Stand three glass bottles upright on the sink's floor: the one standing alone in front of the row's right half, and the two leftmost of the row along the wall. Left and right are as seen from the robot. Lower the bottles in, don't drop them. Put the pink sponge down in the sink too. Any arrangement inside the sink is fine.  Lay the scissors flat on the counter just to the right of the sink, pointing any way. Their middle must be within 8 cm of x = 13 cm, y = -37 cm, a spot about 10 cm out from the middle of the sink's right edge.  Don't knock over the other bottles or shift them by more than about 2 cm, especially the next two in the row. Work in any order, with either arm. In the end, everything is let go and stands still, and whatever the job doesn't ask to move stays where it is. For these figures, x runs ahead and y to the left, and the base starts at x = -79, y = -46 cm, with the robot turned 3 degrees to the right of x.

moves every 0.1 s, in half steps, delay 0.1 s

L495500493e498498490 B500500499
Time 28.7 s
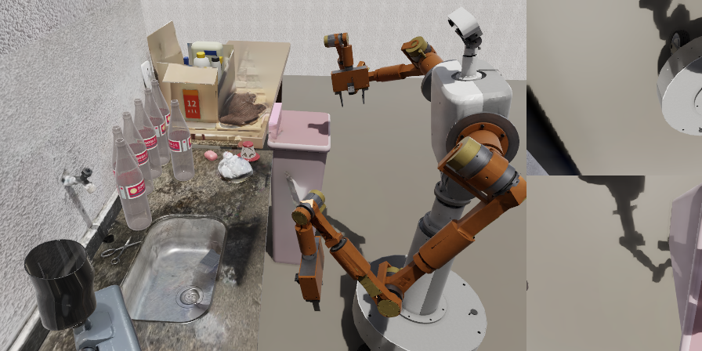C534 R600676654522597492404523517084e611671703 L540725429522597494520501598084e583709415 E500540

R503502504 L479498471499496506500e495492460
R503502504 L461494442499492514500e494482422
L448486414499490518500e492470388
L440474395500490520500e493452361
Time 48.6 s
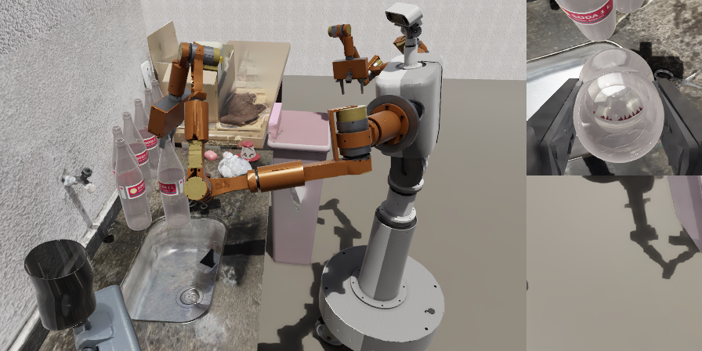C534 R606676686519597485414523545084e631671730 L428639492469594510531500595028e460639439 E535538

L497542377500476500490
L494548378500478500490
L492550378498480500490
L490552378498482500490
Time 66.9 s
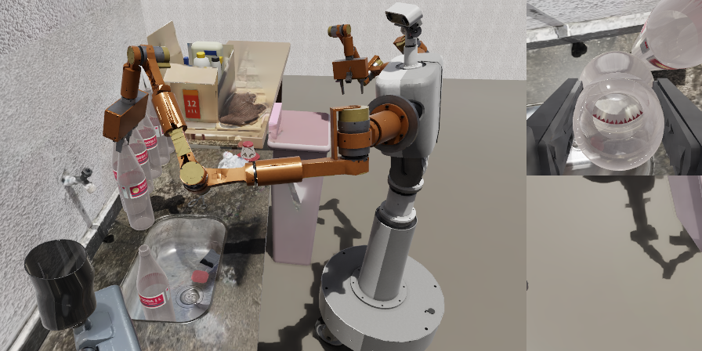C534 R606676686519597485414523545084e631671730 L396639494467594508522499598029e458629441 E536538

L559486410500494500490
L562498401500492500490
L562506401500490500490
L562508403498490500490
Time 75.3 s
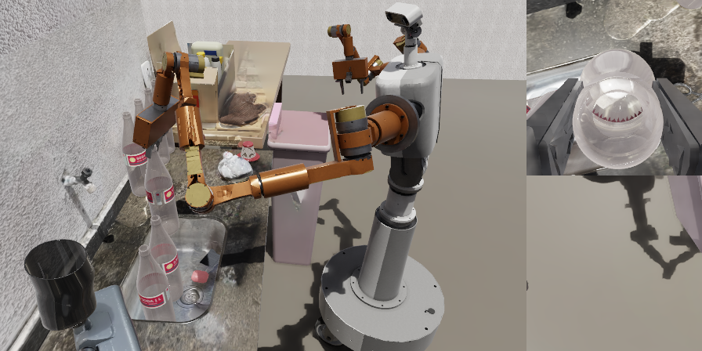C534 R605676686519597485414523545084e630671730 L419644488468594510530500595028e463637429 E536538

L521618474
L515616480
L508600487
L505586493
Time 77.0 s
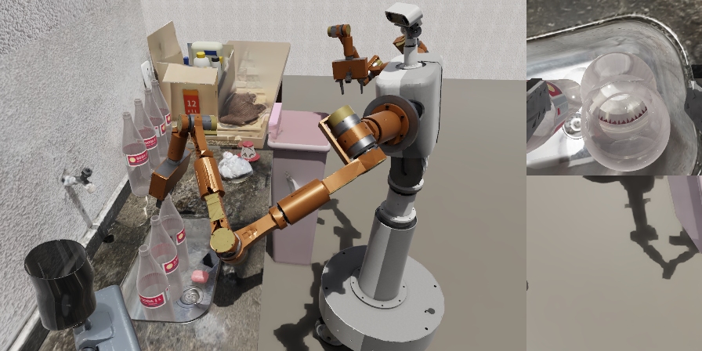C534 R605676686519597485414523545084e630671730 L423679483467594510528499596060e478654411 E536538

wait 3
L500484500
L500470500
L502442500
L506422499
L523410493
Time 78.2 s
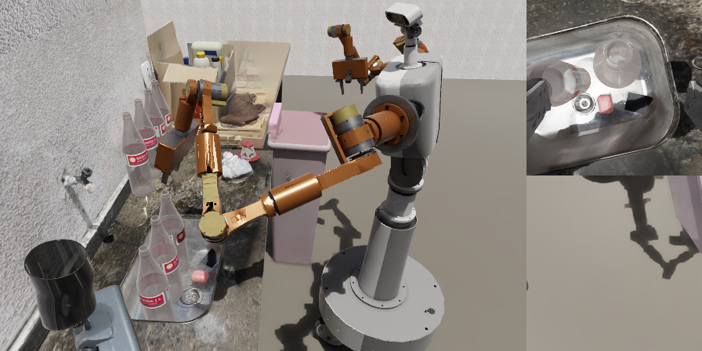C534 R605676686519597485414523545084e630671730 L433654480467594510528500596060e472644415 E536538

L536472488
L519488494
L504496499
hold
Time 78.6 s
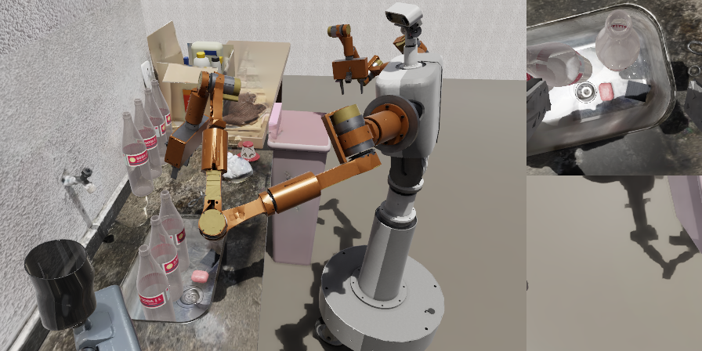C534 R605676686519597485414523545084e630671730 L440649478467594510528500596060e471642414 E536538

hold
hold
hold
hold
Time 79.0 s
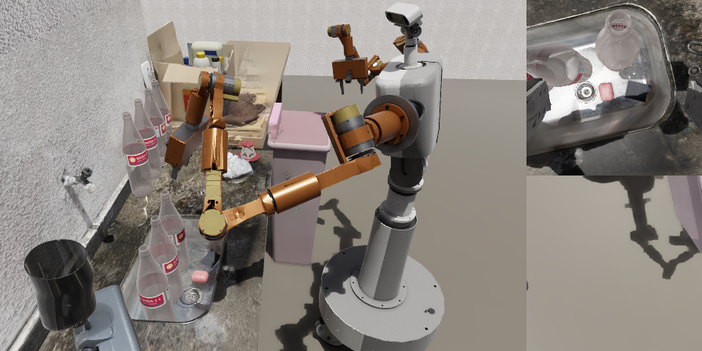C534 R605676686519597485414523545084e630671730 L440649478467594510528500596060e471642414 E536538

hold
hold
hold
hold
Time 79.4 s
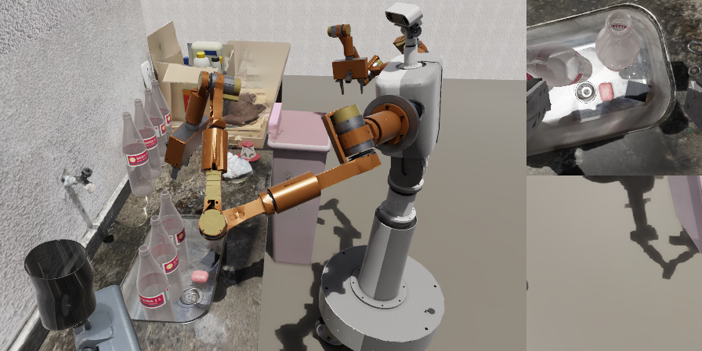C534 R605676686519597485414523545084e630671730 L440649478467594510528500596060e471642414 E536538

hold
hold
hold
hold
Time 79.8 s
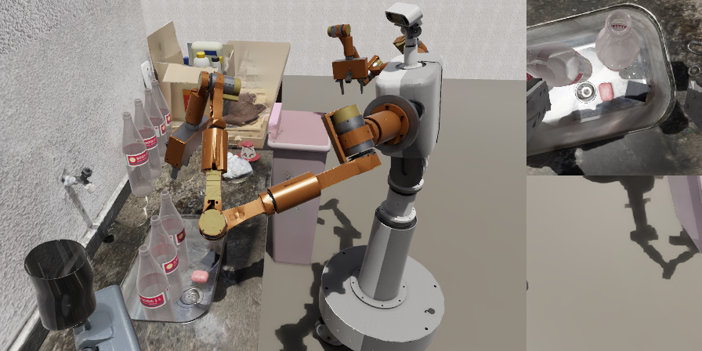C534 R605676686519597485414523545084e630671730 L440649478467594510528500596060e471642414 E536538

done
